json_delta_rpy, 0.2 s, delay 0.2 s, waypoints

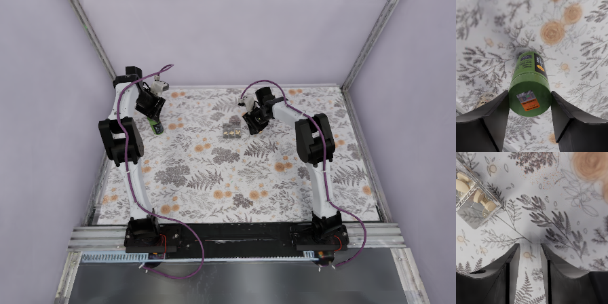R 470 -89 22, 28 43 -86, 74 -67 -9, 27. L 492 352 106, 32 -21 -92, -57 -82 -1, 49. Camera -196 25 966, 51 0 -86, -1 -100 -1

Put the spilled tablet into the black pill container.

{"right": {"position": {"x": 11.2, "y": -12.1, "z": 18.4}, "rotation": {"roll": -1.1, "pitch": -3.9, "yaw": -23.1}, "grip": 0.30}, "left": {"position": {"x": -1.0, "y": -2.2, "z": -0.5}, "rotation": {"roll": -0.5, "pitch": 0.3, "yaw": 0.0}, "grip": 0.07}}
